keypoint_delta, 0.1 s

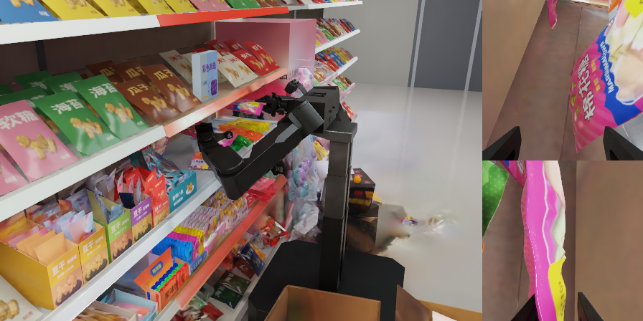R 73 471 2064, -95 -11 -30, 14 -98 -11, 26. L -152 518 1770, -16 -9 98, 13 99 11, 58. Camera 644, 0 34 94, 100 0 0

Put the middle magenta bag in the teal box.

R500500500504475497496525503 L477494496515523497527512511
